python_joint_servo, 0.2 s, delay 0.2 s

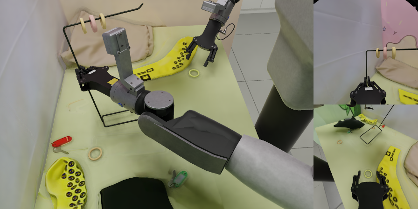R joints -65 34 29 -124 14 4 46, 214 -239 59, 49 59 -64, 77 -64 0, 61. L joints -24 18 44 -86 -22 7 -4, 563 -62 188, 74 -66 -11, -67 -73 -11, 4. Camera 394 460 635, -3 -66 -75, -100 7 -1
right.servo_j([-1.134, 0.588, 0.500, -2.164, 0.238, 0.074, 0.810])
right.gripper.move(0.061)
left.servo_j([-0.413, 0.319, 0.764, -1.510, -0.390, 0.129, -0.072])
left.gripper.move(0.004)

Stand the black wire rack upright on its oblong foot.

left.servo_j([-0.342, 0.164, 0.718, -1.293, -0.399, -0.228, 0.015])
left.gripper.move(0.000)
